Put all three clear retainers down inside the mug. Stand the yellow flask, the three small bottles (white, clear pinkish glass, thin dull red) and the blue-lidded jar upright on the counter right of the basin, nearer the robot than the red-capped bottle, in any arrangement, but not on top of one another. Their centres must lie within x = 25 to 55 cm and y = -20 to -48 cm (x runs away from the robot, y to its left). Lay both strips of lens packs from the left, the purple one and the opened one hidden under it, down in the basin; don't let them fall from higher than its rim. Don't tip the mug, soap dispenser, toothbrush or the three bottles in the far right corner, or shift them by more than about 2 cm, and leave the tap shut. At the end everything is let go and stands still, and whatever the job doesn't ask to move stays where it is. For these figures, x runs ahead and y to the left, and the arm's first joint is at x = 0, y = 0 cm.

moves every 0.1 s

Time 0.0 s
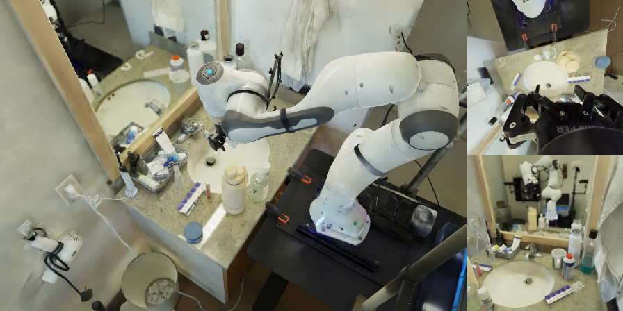C554 R499713422516597519431525432088e602623378

R507508509499498499500
R513516519497497499500
R519523529496495498495
R523526536496494498495
R524527538496493498495
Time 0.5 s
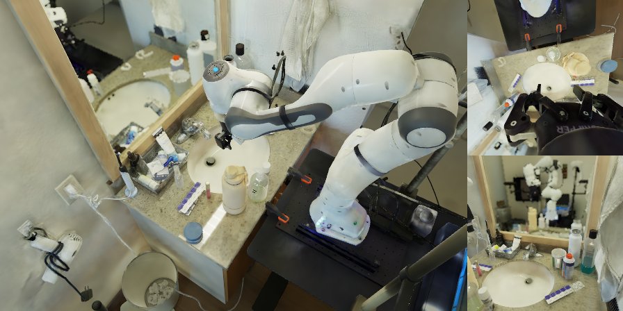C554 R505720428518597515434523428083e603623379

R517520529497494499500
R517521529497494499491
R518522531498493499491
R521525535497493498494
R517521530498494498500
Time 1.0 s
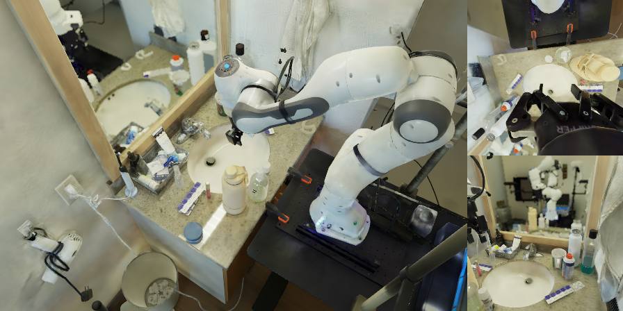C554 R512728438519598512440521423074e602622381

R518522530497494498491
R518523532497493498491
R521526535497493498494
R518521530497494498500
R519523530497494498491
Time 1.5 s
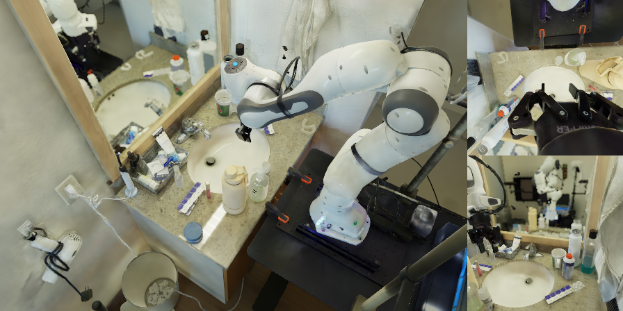C554 R519737448521598508445518418064e598621385

R520524530497493498491
R523527533497493498492
R520522528497494498500
R521523528497494498491
R522524529497494498491
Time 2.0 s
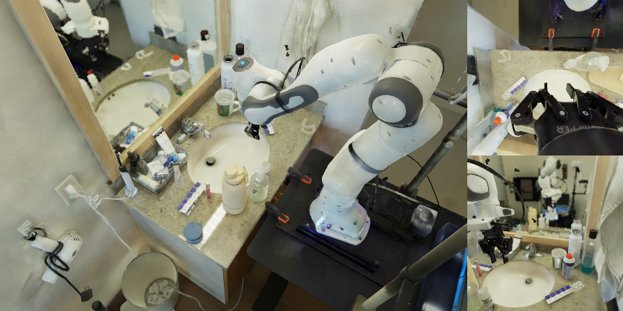C554 R527745457523597505451516414050e594621390

R525527531497493498494
R522523526497494498500
R523524526497494498492
R525525527497493498491
R528528529497493498493
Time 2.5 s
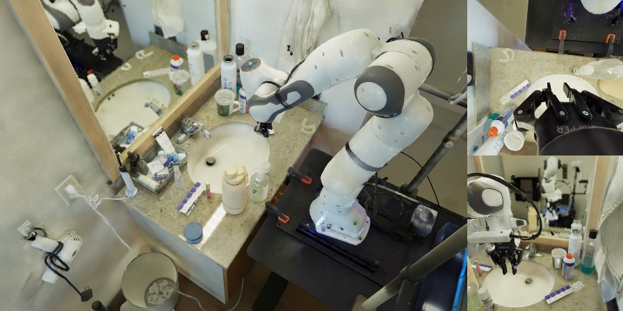C554 R536754466525597502458513410038e589621397

R524523524497494499500
R525524524497494498489
R527525524497493498489
R530528526497493498493
R525524522497494498500
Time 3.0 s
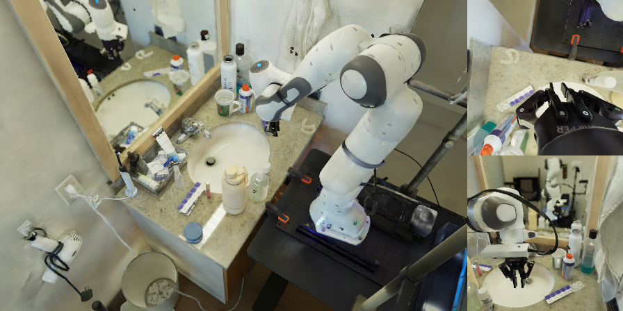C554 R546763473527596499464509407027e585622404

R527525522497494498500
R528525523497493498500
R531527526497493498500
R526522523497494498500
R528524523497494498500
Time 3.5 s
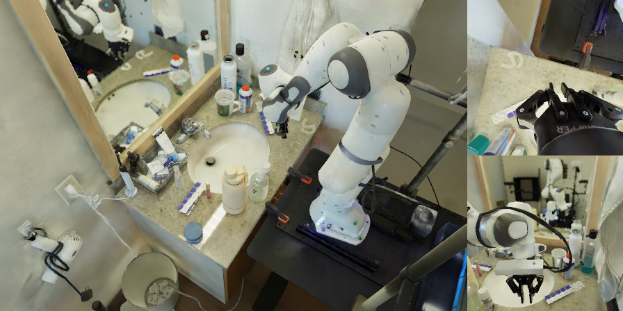C554 R557773477529595495470505405027e581624412

R527523523497494498500
R526523524497494498500
R524520523498494498500
R518515520499495498500
R515513518499496498500
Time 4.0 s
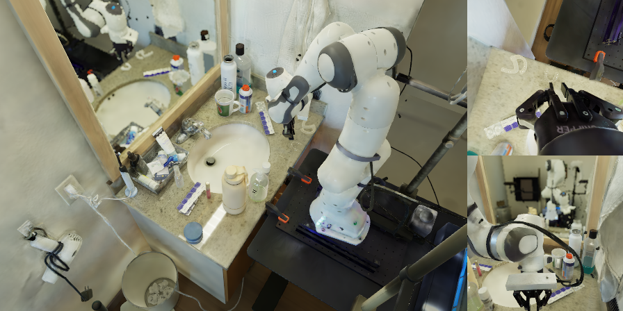C554 R565780481532595493475501403027e578626420

R513510516499496499500
R512509516500496499500
R512508515500497499500
R511507514500497499500
R510506514
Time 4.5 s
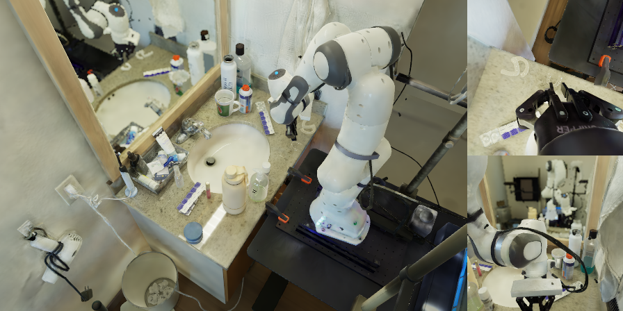C554 R569783483533594492477500403027e576628423

R510506514
R510506514500497499500
R508504513
R506502512
R504501511
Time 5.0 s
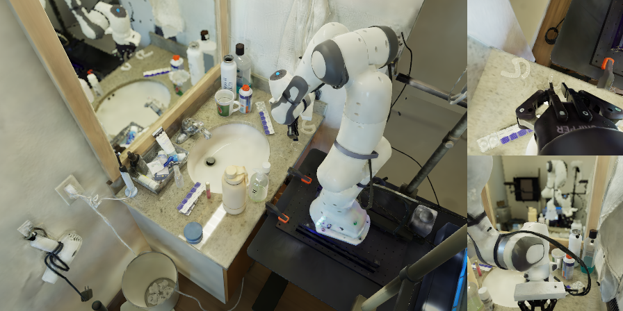C554 R570785484533594491479499402027e576629425

R503500511
R503500511
R503500511
R503500509
R503501506
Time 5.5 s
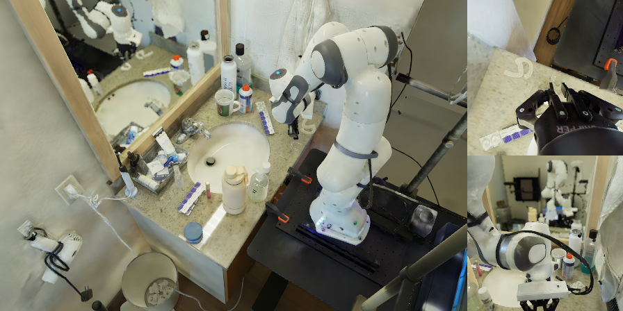C554 R571785486534594493480500402027e575629426

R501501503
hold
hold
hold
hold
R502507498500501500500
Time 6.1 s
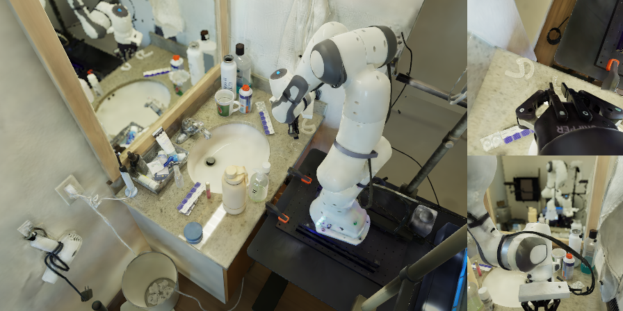C554 R571785487534594493480500402027e575630427

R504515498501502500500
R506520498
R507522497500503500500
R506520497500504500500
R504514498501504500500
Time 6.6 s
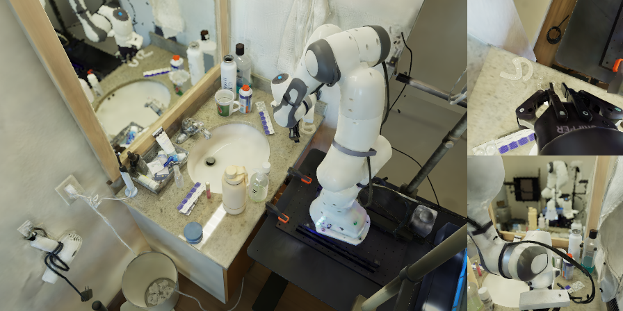C554 R573791486533594492480499402027e573632431

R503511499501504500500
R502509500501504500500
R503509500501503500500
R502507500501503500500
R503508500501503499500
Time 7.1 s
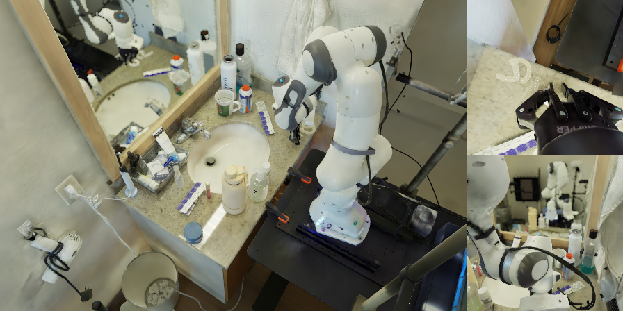C554 R574795486533594492479499402027e572634433

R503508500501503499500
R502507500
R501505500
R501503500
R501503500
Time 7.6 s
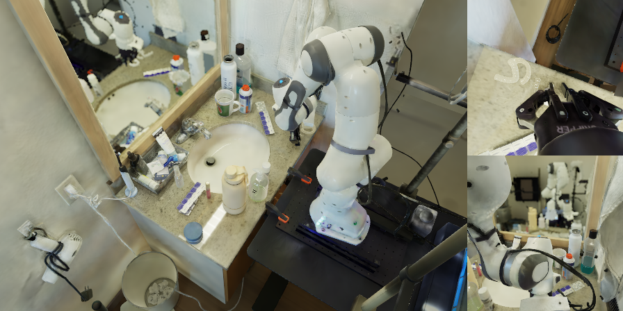C554 R575796486533594492478499402027e571635434

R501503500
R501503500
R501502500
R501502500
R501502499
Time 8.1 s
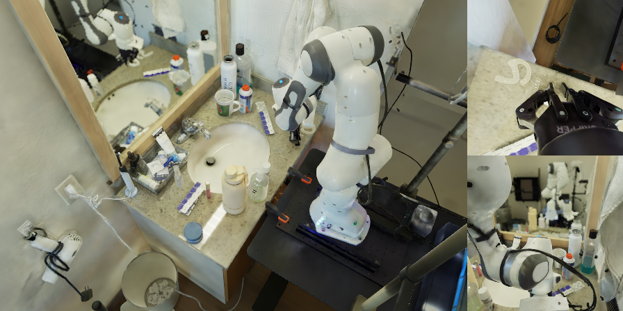C554 R575796486533594492476500403027e571635435

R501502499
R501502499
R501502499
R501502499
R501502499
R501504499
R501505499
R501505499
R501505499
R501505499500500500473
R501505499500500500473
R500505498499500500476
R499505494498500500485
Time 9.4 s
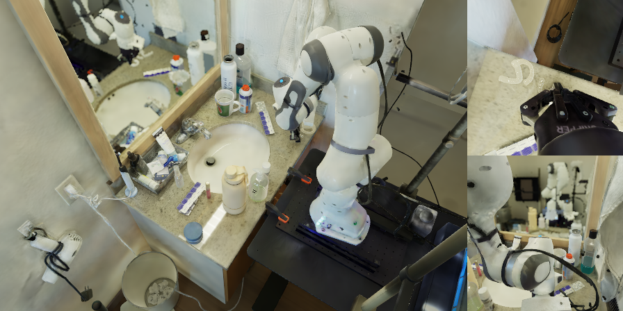C554 R575796488533594493476502403003e571635435

R499505491498500500494
R499505491
R499505491
R499505491
R499505491
R499505491
R499505491
R499505491
R499505491
R499505491
R499505491
R499505491
R499505491
R499505491
R499505491
R499505491
R499505491
R499505491
R499505491
R499505491
R499505491
R499497495
R500489499
R498487500499505502514
R497484501500511504500
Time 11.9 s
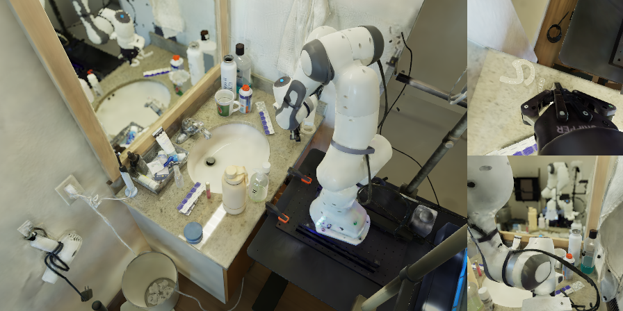C554 R575796489532594493474502403007e571635435

R495483500501518506512
R492482499502522508500
R489480498502525509513
R487480498503525510513
R486480498503526510510
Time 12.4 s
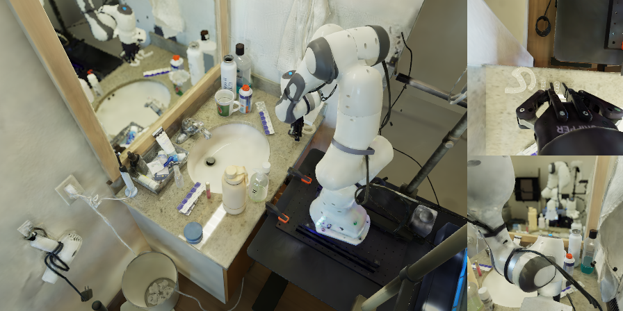C554 R575793491522597489448502415027e574634435

R486480498504526510500
R487483496503518508500
R489485494501510506500
R490487491500505504500
R490488490500503504500
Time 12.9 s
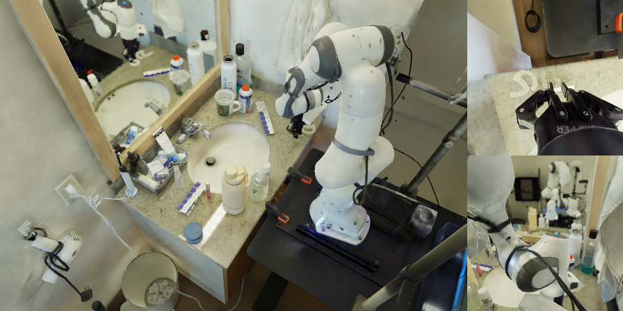C554 R574792493516598489434502425027e577633433

R491488490500502504500
R491488490500502504500
R493489491500501503500
R496491494
R499494496
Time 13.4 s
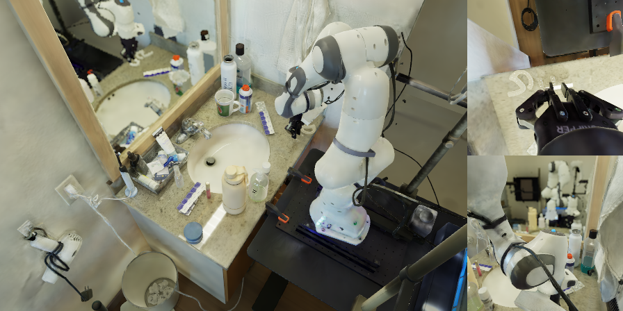C554 R571789490513599489432501427027e578631431

R500497498
hold
R501502500
R501502500
R501502500
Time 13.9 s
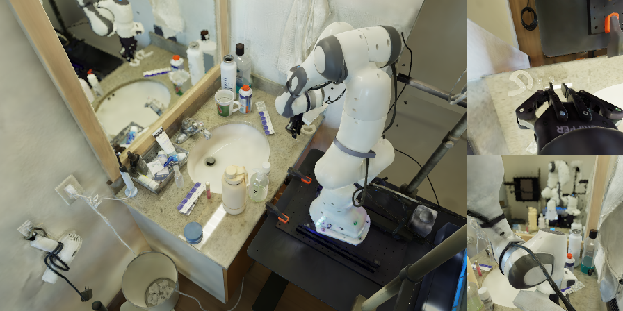C554 R571788490512599489433500426027e579630429

R501502500
R500502501
R500502502
R500502502
R500502502
R501508504500501499500
R502513505500503499500
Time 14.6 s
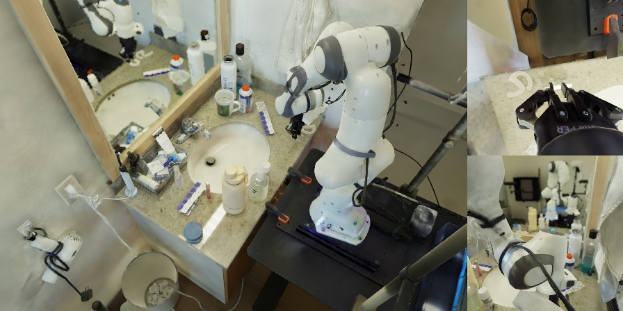C554 R572789489512599488433500426027e578631430

R502517506500504500500
R502514506500503500500
R501513506
R500512506
R499512506
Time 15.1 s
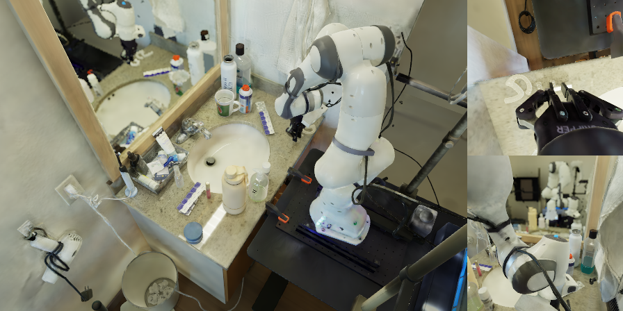C554 R573793489513598485431498428027e577633434

R499511506503500501500
R500511506503500501500
R500511506503500501500
R500509506
R499507506
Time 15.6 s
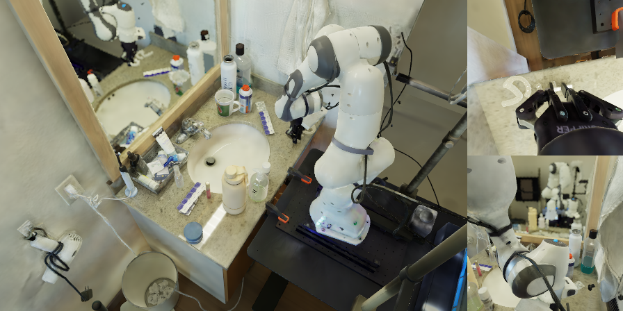C554 R573796488513598485430498428027e576635436

R499504507
R498503507
R498502507
R499502505
R500501503
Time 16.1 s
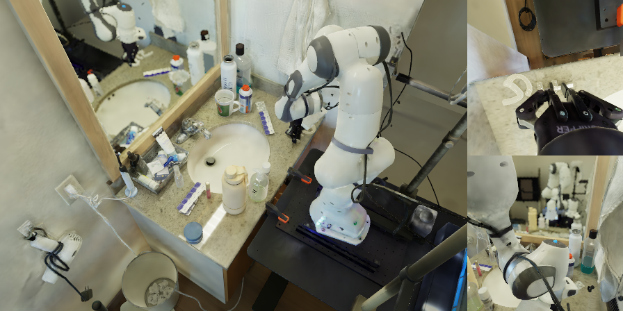C554 R573797490512598488430499428027e576635437

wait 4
R500501500
R500502500
R500502500
R500502500
R500502500500500500473
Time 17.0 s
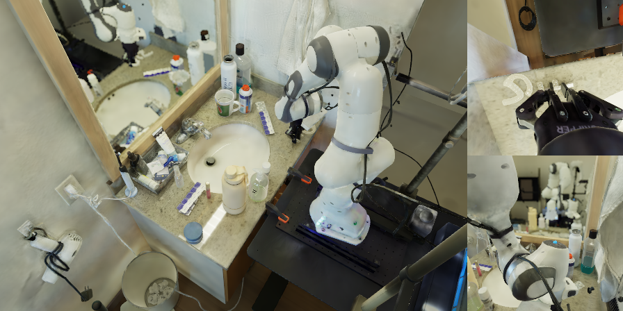C554 R573798490512599488430500428026e576636438

R500501500500500500473
R500501500500500500476
R500500499500500499485
R500500499500500499491
R500500499500500499491
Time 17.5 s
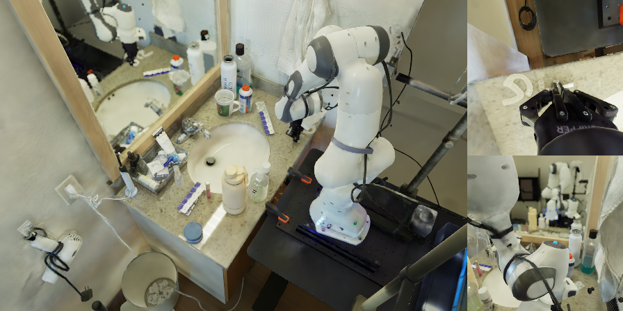C554 R573798490512599488430500428009e576636438

R500500499500500499491
hold
hold
hold
hold
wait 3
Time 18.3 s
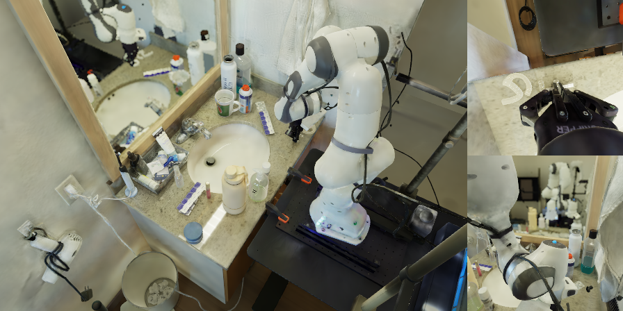C554 R572798490512599488431500428009e575636438

hold
hold
hold
hold
hold
hold
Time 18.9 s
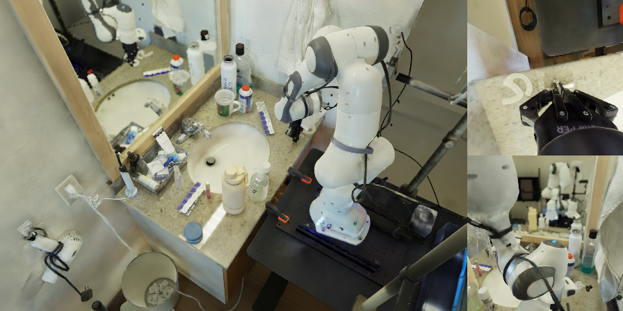C554 R573798490513598488430500428009e575636437

hold
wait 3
R498487500500501501491
R496474501500502501491
R484468507501508502491
R472463514502513503491
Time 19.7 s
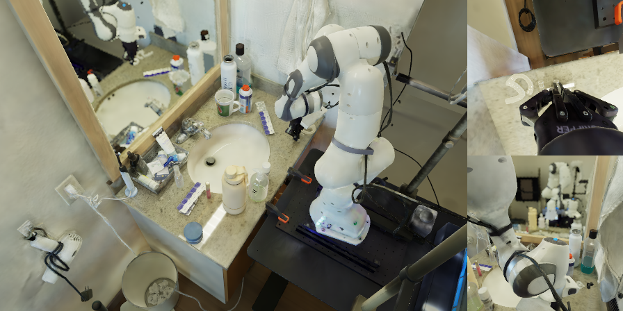C554 R572794491513599488428501431009e576634436

R463464518502516503491
R455468519502517504491
R450473519501518505491
R450476518501518505491
R450477518501519505491
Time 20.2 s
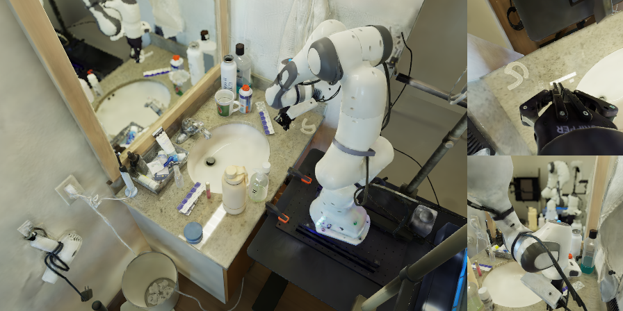C554 R560786498508599490416501446009e575632432

R450477519501519505491
R450477518501519506491
R449477518501519506491
R449477518501519506491
R449477518500519505491
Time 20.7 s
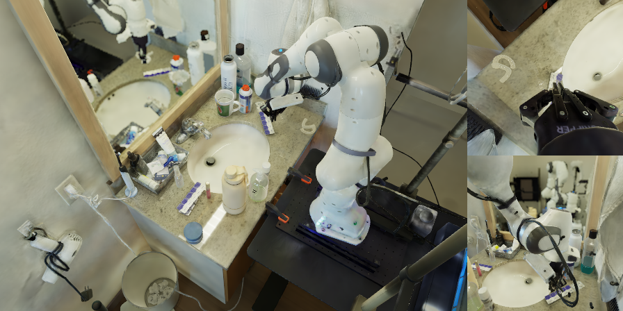C554 R544778506501600493405499469009e572632431

R449477518500519505491
R449478519500519505491
R449479519500519505491
R449480519500519505491
R448480519500519506491
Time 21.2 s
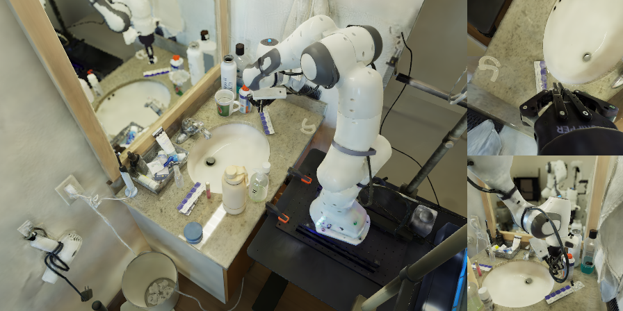C554 R529771513497600496400496492009e569633430

R449480519500518506491
R448481520500518506491
R448482521500518506491
R448483521500518505491
R448486523500519505491
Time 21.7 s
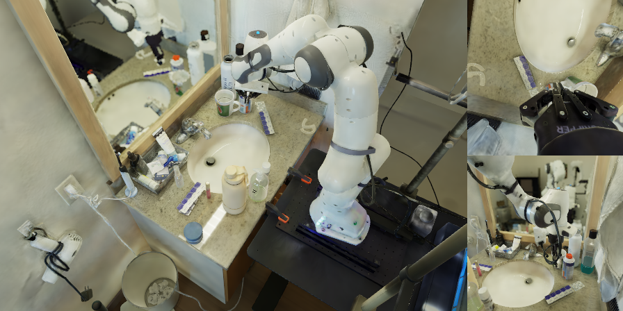C554 R513765521492600501401492515009e565635432

R448488525500519505491
R449490526500518506491
R451495528500518506491
R455498528499517505491
R459500526499515504491
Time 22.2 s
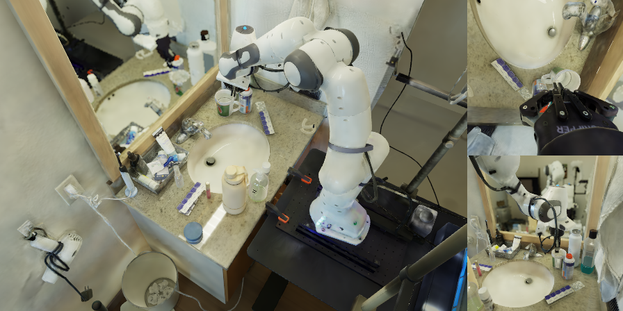C554 R499763530489599507408487536009e559641436

R464501523499513504491
R471499516499509504491
R475499513499507504491
R478498511499506504491
R479497510499506504491
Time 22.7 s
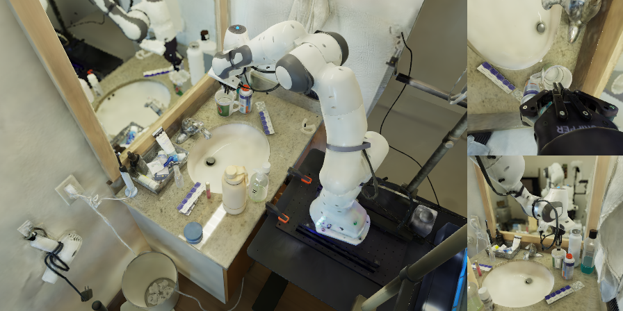C554 R492765536488599509412485545009e554646439

R480497509499506503491
R480497508499505503491
R481498508498505503491
R481498507498504503491
R483497506498504503491
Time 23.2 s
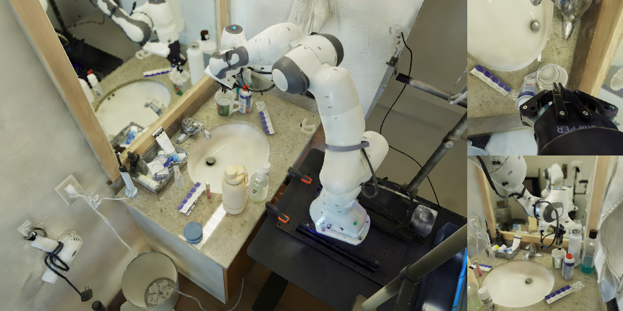C554 R489766539488599510415484550009e552649440

R485496504498503503491
R487495502498502503491
R488494500498501503491
R489494499498501503491
R489494499498501503491
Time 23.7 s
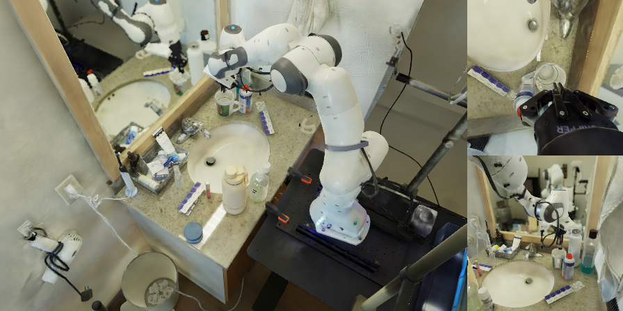C554 R488766540488599511416484552009e551650441

R489494499498501503491
R491495499
R494497500
R498499500
hold
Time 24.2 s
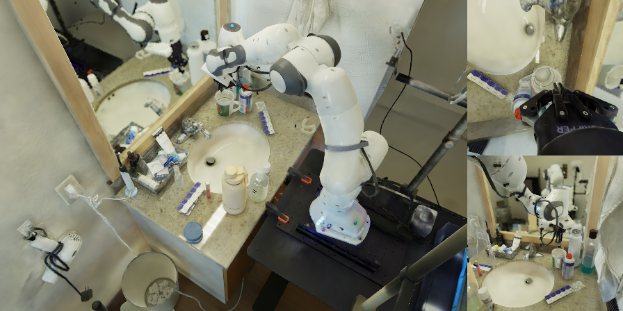C554 R485765539486599509417483553009e551650441

hold
hold
hold
hold
hold
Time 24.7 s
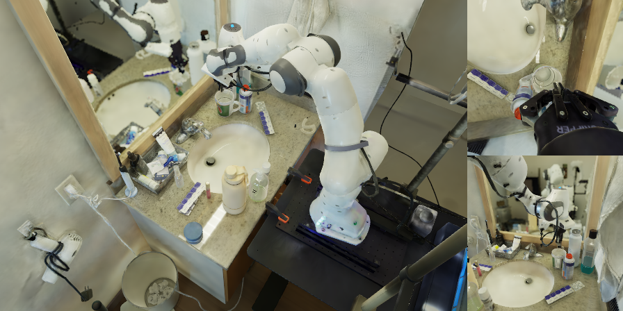C554 R485765539486599509417483552009e550650441

R500507500
R500515501
R501521500
R501523500
R500523502
R500522503
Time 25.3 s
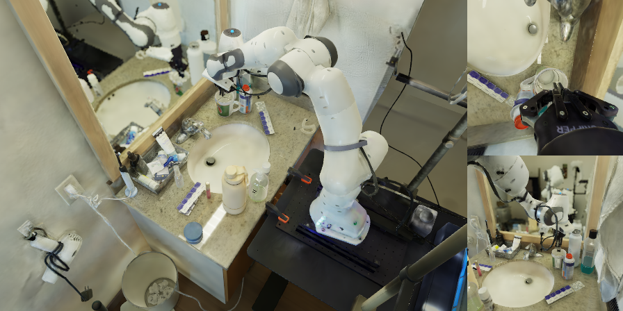C554 R487772538487599507416485552009e549653443

R499521503
R498520504
R497517504
R497511504502500502491
R496509504502500502491
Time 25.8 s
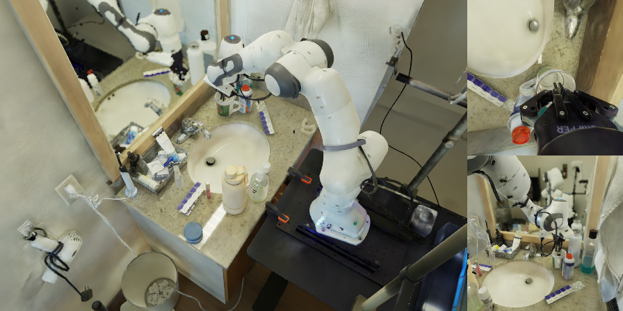C554 R487779538488599507416486552009e548656444

R495508504502500503491
R495509504502500503491
R495510504502500503491
R496510505502500503491
R495507505502500503491
